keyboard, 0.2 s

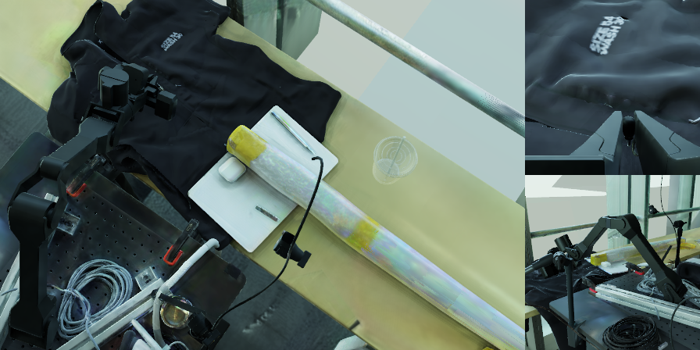R -263 1353 631, 34 55 76, 91 0 -41, 6. Camera 1405, 0 96 28, 100 0 0

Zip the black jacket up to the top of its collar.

> a10 w8 q1 x6
